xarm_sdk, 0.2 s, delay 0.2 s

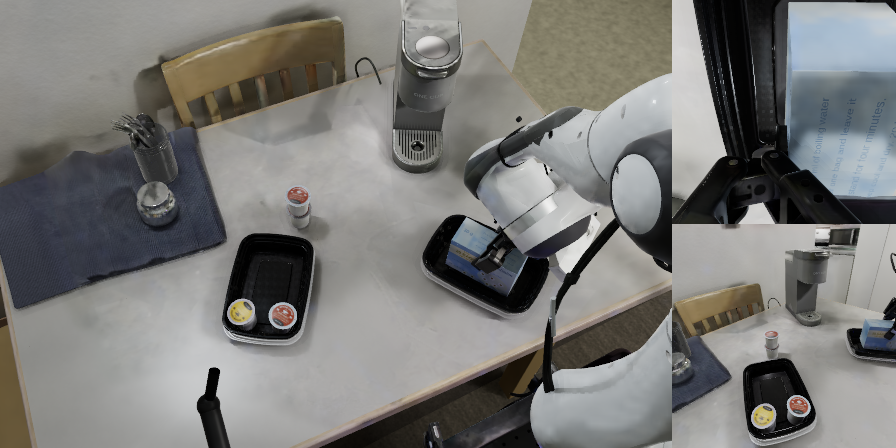R 418 -126 86, 29 18 -94, -50 86 1, 61. Camera -49 413 1159, 50 -25 -83, -45 -89 0
arm.set_servo_cartesian([418.2, -126.1, 86.3, 179.5, 20.0, -149.9])
arm.set_gripper_position(593)

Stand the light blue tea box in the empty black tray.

arm.set_servo_cartesian([421.6, -128.2, 68.9, 180.0, 20.0, -149.8])
arm.set_gripper_position(594)
